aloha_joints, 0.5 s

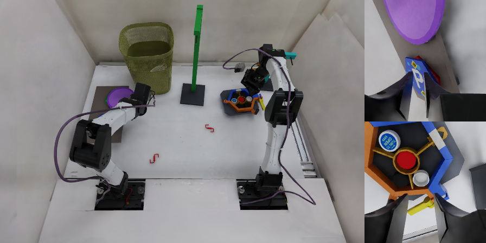R joints -4 134 132 -79 -16 -65, 471 -318 104, 14 26 -96, 89 -46 0, 39. L joints -18 90 56 -27 -41 29, 345 327 113, 54 51 -67, -35 -60 -73, 15. Camera -190 44 943, 50 -1 -87, -1 -100 0
[-0.306, 1.564, 0.986, -0.479, -0.708, 0.505, 0.16, -0.065, 2.347, 2.298, -1.379, -0.275, -1.132, 0.43]

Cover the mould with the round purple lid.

[-0.494, 1.717, 0.743, 0.217, -1.165, 0.830, 0.25, -0.065, 2.347, 2.298, -1.379, -0.275, -1.132, 0.44]
